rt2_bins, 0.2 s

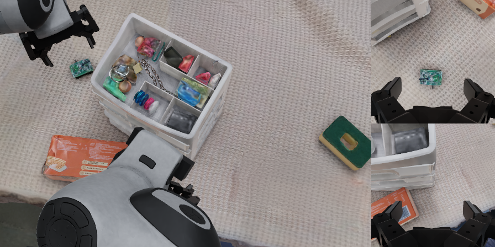R 234 48 183, 39 -17 -91, -41 -91 -1, 85. L 468 302 114, -10 -8 -99, -62 79 0, 85. Camera 108 -8 854, 32 6 -95, 17 -98 0

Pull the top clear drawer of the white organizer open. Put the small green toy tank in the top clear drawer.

0 132 133 123 128 126 132 0 131 129 122 128 128 125 0
